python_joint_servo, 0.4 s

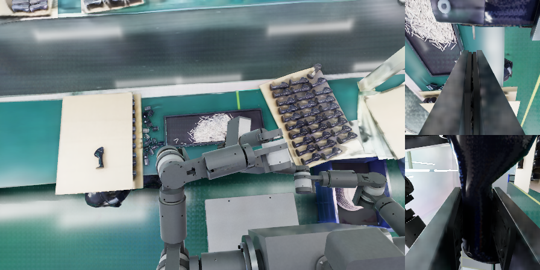R joints 138 -93 -1 78 56 17 -96, 323 186 191, 14 97 19, 2 19 -98, 17. L joints -33 94 11 -80 -113 103 22, 373 204 223, 13 34 -93, -98 18 -7, 0. Camera 168 293 1139, 27 -2 -96, -8 -100 0
right.servo_j([2.416, -1.631, -0.013, 1.357, 0.969, 0.304, -1.680])
right.gripper.move(0.017)
left.servo_j([-0.573, 1.632, 0.189, -1.397, -1.974, 1.792, 0.383])
left.gripper.move(0.000)

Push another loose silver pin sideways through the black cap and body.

right.servo_j([2.414, -1.633, -0.008, 1.364, 0.972, 0.301, -1.678])
right.gripper.move(0.000)
left.servo_j([-0.567, 1.624, 0.190, -1.408, -1.968, 1.781, 0.376])
